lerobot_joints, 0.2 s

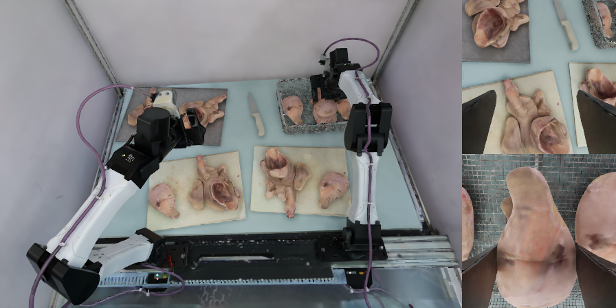R joints -2 142 128 -46 -3 -6, 574 -325 61, 51 3 -86, 6 -100 0, 78. L joints -30 58 61 -30 -13 -20, 292 167 288, 86 -25 -44, -16 -96 23, 83. Camera -200 16 931, 53 4 -85, -2 -100 -6
{"right_j1.pos": -2.0, "right_j2.pos": 142.2, "right_j3.pos": 127.7, "right_j4.pos": -45.7, "right_j5.pos": -2.8, "right_j6.pos": -5.5, "right_grip.pos": 93, "left_j1.pos": -30.0, "left_j2.pos": 58.2, "left_j3.pos": 61.1, "left_j4.pos": -30.4, "left_j5.pos": -12.5, "left_j6.pos": -20.4, "left_grip.pos": 100}

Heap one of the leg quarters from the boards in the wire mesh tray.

{"right_j1.pos": -2.0, "right_j2.pos": 143.5, "right_j3.pos": 126.1, "right_j4.pos": -47.3, "right_j5.pos": -3.2, "right_j6.pos": -5.7, "right_grip.pos": 63, "left_j1.pos": -30.0, "left_j2.pos": 58.2, "left_j3.pos": 61.1, "left_j4.pos": -30.4, "left_j5.pos": -12.5, "left_j6.pos": -20.4, "left_grip.pos": 100}
